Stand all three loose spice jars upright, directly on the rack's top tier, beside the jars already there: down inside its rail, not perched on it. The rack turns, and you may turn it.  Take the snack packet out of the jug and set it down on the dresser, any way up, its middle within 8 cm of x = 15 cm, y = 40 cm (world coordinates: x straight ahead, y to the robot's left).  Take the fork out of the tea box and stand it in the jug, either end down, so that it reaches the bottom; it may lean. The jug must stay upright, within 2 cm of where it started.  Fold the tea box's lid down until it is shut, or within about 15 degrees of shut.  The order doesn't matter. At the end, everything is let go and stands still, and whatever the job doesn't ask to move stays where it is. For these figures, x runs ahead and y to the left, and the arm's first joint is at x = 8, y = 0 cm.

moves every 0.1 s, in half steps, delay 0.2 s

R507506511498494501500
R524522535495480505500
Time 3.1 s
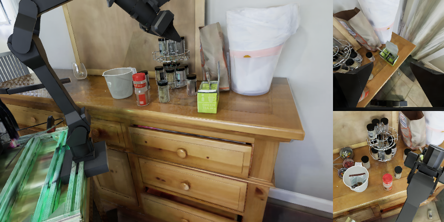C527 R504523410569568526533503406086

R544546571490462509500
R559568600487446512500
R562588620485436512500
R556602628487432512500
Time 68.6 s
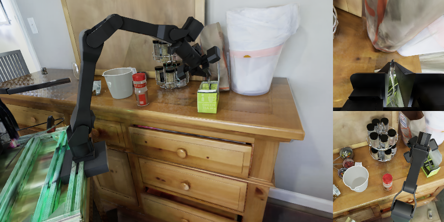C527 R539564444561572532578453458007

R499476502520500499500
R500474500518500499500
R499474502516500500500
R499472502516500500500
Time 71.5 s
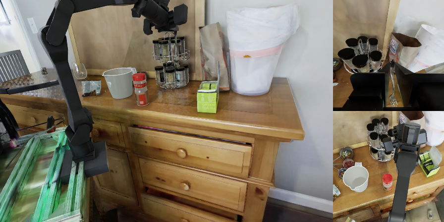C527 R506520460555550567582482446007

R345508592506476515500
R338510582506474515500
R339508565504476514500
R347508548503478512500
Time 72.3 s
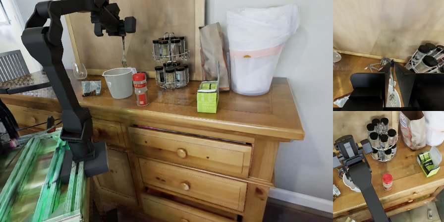C527 R449523489523552582597499474007

R482500501
hold
hold
hold
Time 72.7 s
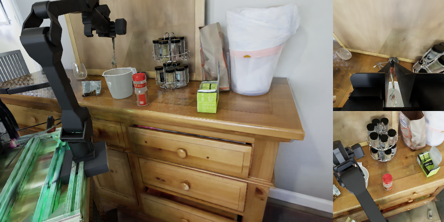C527 R437523490516552584598502480007

hold
R501512504
R500542508
R501582512
R500608508
R500614500
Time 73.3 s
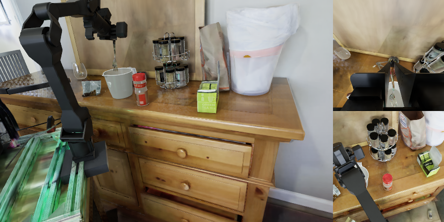C527 R438529491516552584598502480007

R500598492
R499564490
R498526494
R501504498
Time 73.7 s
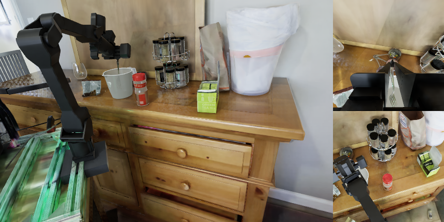C527 R437549490516553583598502480007

hold
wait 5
R501504502
R500508500
R498508501
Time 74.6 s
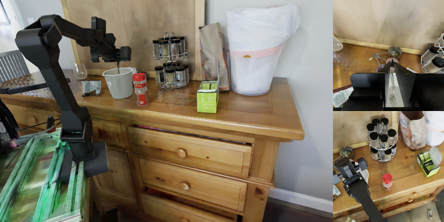C527 R437551489516552584598502480007

R500510500
R502510499
R501510502
R498510501
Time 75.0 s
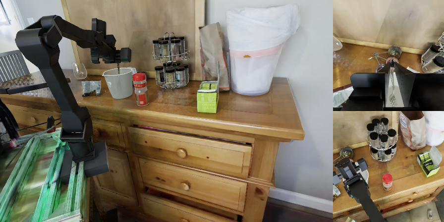C527 R438552489516552584598502480007

R500508500
R500508500
R500508500
R500510500
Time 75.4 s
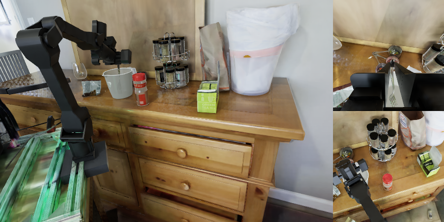C527 R437554489516552584598502480007

R501506502
hold
hold
hold
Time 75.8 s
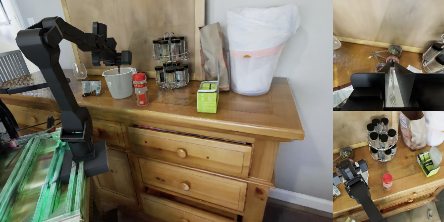C527 R438555489516552584598502479007

R498500499500500500522
R500500500500500500522
R500502500500500500514
hold
